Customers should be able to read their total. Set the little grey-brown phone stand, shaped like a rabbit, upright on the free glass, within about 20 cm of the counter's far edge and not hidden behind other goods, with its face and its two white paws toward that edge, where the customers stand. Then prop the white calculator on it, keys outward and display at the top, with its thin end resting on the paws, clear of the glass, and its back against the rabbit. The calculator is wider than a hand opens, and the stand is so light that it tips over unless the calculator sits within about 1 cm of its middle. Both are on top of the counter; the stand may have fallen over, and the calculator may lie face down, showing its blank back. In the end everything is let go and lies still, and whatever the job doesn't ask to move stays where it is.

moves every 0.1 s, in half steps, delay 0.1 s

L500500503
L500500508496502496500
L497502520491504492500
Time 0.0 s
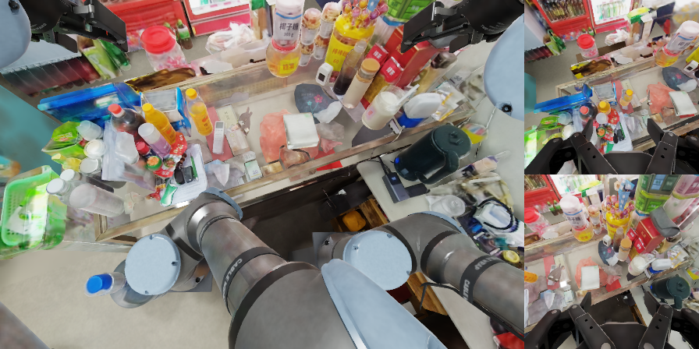C569 R577572342502588547600499498088 L426571340499588548600500502088

L497504534486508489500
L498508548480510483500
L499514566473514479500
L501524582466516475500
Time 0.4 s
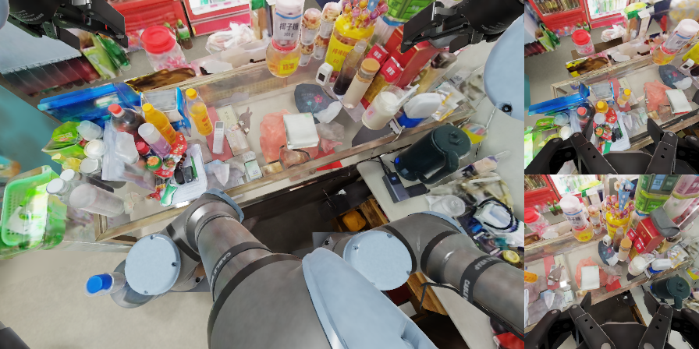C569 R577572342502588547600499498088 L426572344504590543600496500088

L504536599460520472500
L511552614454522469500
L520570629447524468500
L531590640445526468500
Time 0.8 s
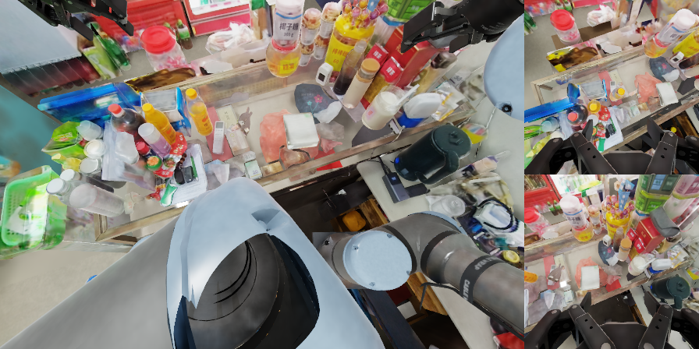C569 R577572342502588547600499498088 L426577357519595525598482493088

L544610647439528468500
L559634651436530471500
L575656649430532474500
L592678643430534477500
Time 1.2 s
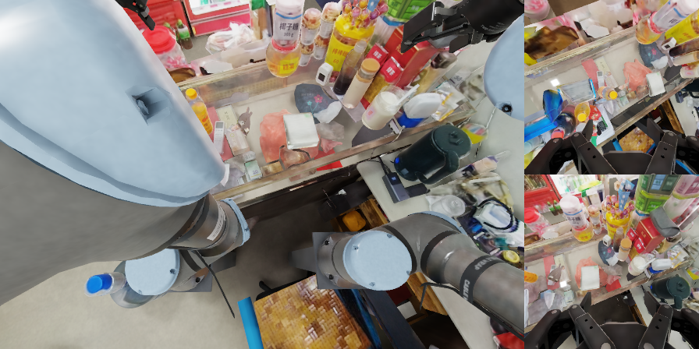C569 R577572342502588547600499498088 L431590374533594497593466488088

L607696633428534479500
L589656598446526486500
L598668585445526488500
L610678571445528491500
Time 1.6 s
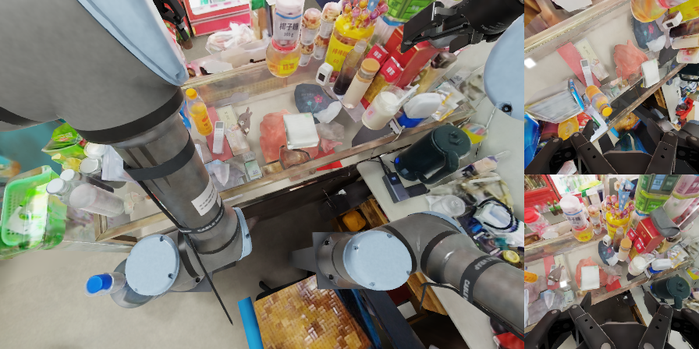C569 R577572342502588547600499498088 L441609388538587470589456487088

L624698562441530492500
L635714548439532494500
L606668532453524496500
L606668517455524498500
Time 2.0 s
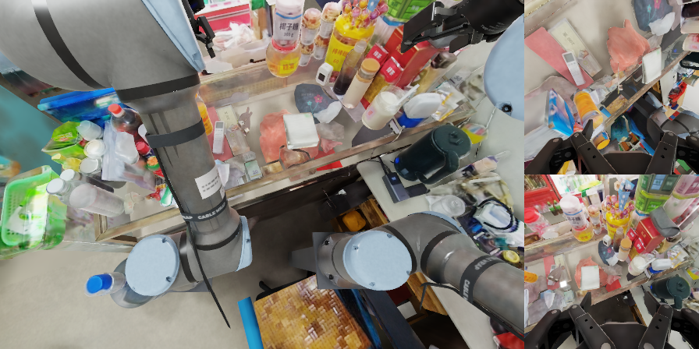C569 R577572342502588547600499498088 L455631396537576446586450488088

L603664506458524500500
L606666498458524500500
L603660489459522502500
L593644482462520502500
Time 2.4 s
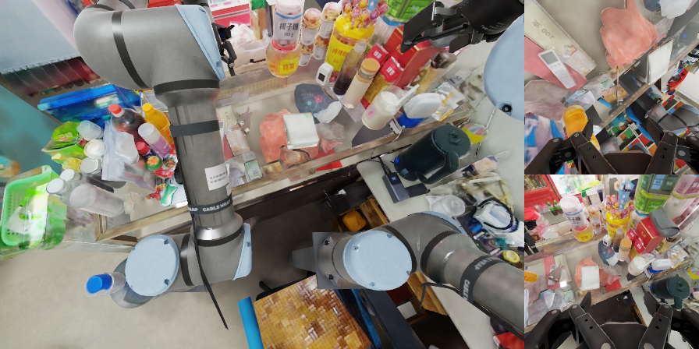C569 R577572342502588547600499498088 L467651398531564430584447489088

L576620479469516503500
L556588482477512503500
L537556488484508502500
L521532493492506500500
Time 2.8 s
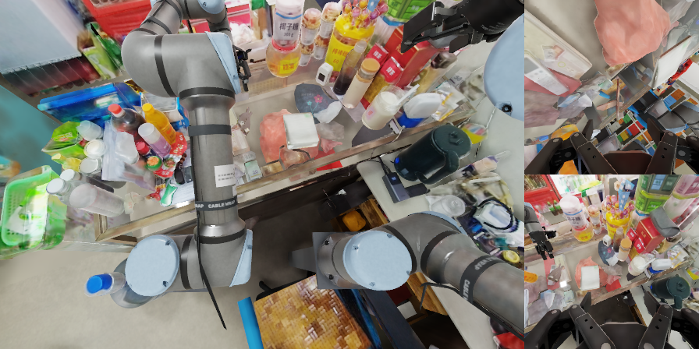C569 R577572342502588547600499498088 L477666396525554420584447490088

L511518497
L506508497
L504504499
hold
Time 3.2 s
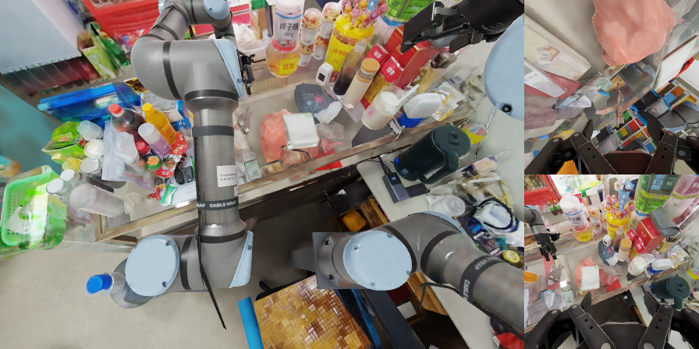C569 R577572342502588547600499498088 L479669395524552418584446490088

hold
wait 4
L501506490500500500460
L504512482500500500460
L507518470500500500460
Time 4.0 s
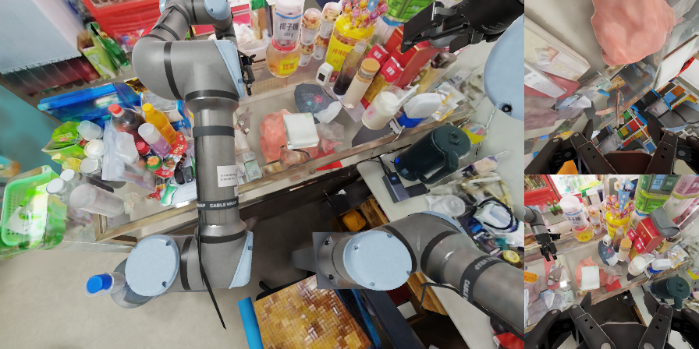C569 R577572342502588547600499498088 L479670394523552418584446490088

L508516472
L510518467501500501460
L511520466501500501473
L511522463501500501487
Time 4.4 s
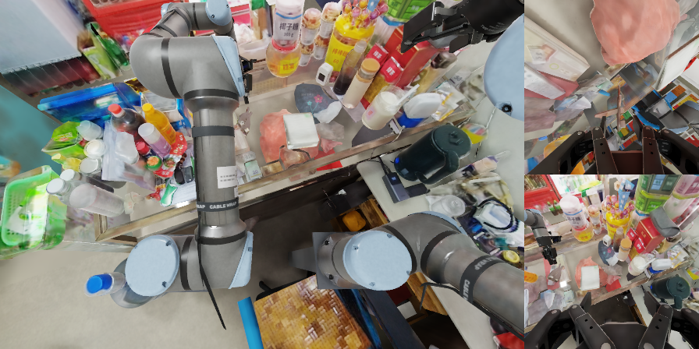C569 R577572342502588547600499498088 L480672391523552418584446489048

L511520466500500500488
L510518467500500500492
L511516469
L510516470
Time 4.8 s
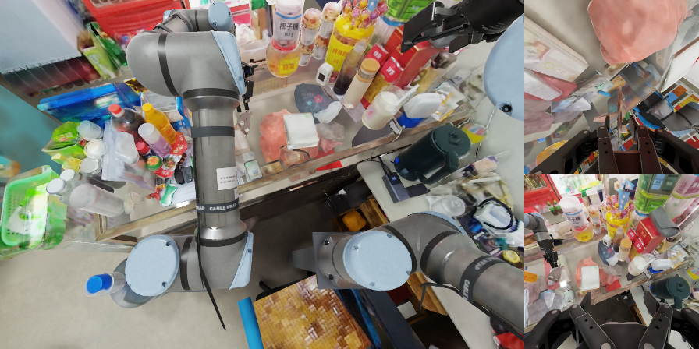C569 R577572342502588547600499498088 L481675387523552418584447489035

L510516470
L507512476
L504508484
L503502491500500500465
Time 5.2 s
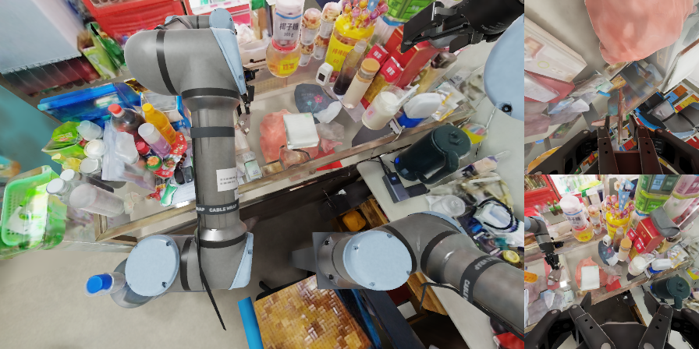C569 R577572342502588547600499498088 L482677383523552418584446489035

L501500496500500500465
L501498499500500500465
hold
L501498499500500500474
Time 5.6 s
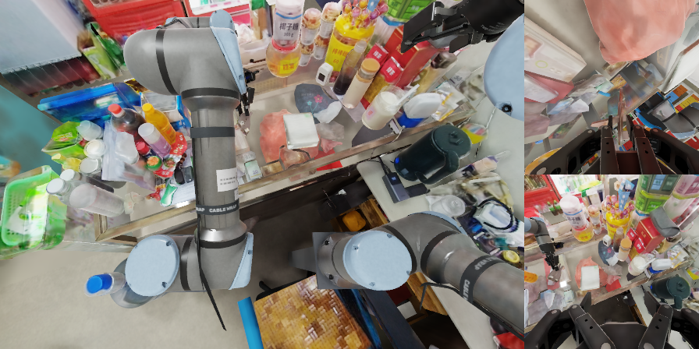C569 R577572342502588547600499498088 L482677383522552418584446489018

L500498500500500500490
hold
hold
hold
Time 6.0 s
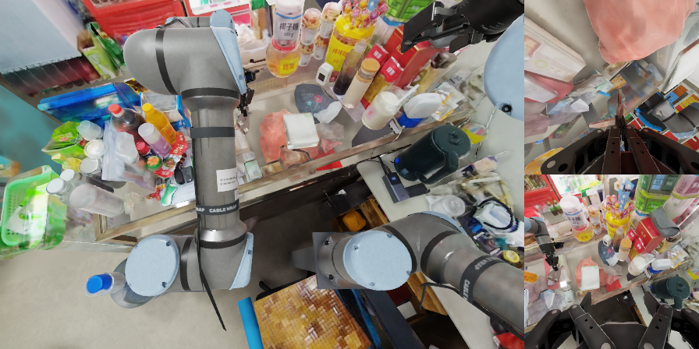C569 R577572342502588547600499498088 L482677383522552418584446489005

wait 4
L500464500
L500426500
L500390500
L500366500
L500354500
L500348500
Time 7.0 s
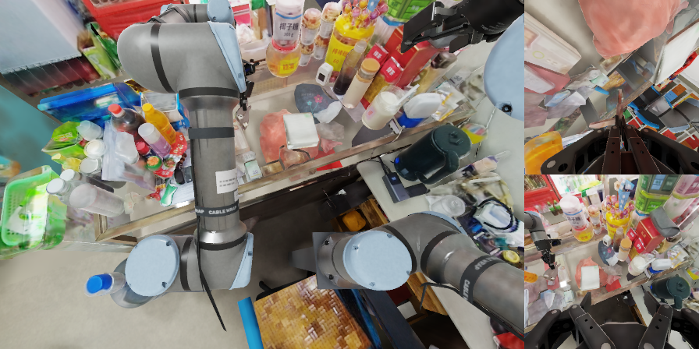C569 R577572342502588547600499498088 L482666383522552417584446489005

L500346500
L501344499
L501382499
L501420499
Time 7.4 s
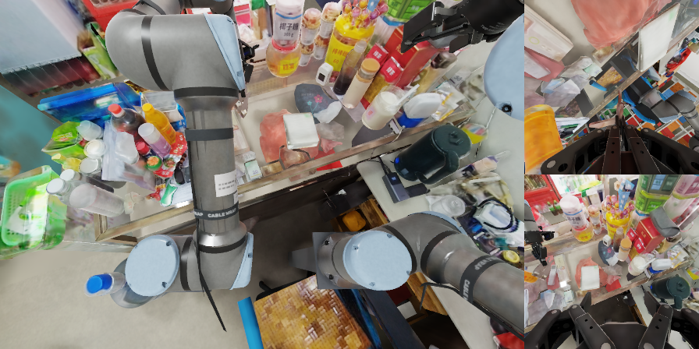C569 R577572342502588547600499498088 L482648383522552417584446489005

L501454499
L501478499
L500490500
hold
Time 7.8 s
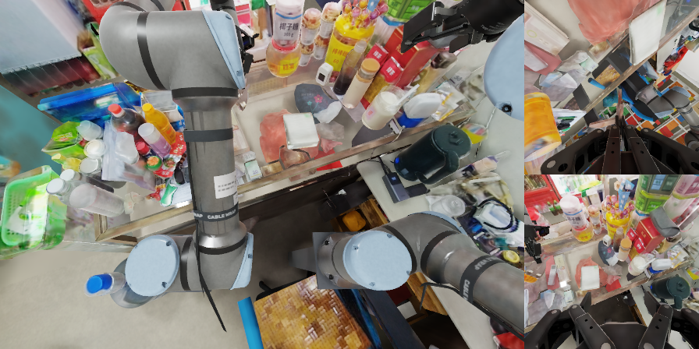C569 R577572342502588547600499498088 L483639383522552418584446489005

L500506500
L500508500
L500510500
L500508500
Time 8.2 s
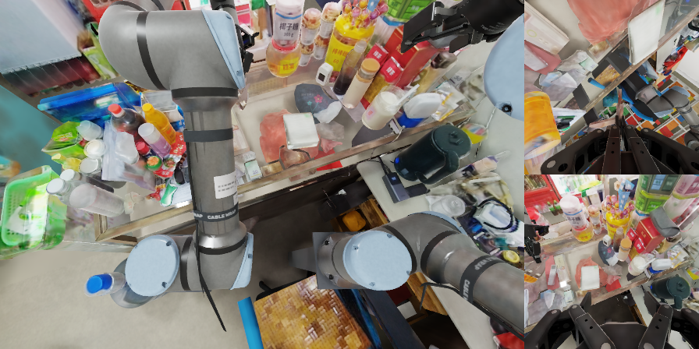C569 R577572342502588547600499498088 L483639383522552418584447489005

L500506500
L500504500
hold
hold
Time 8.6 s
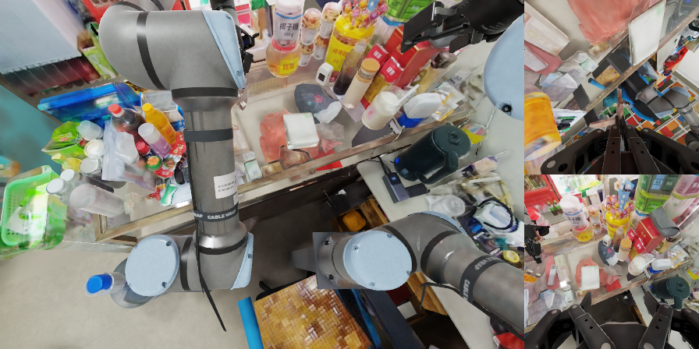C569 R577572342502588547600499498088 L483639383522552418584447489005

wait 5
L500500500
L499502501503502497496
L497504500506506494496
L497508500507512490496
L493512499510518487496
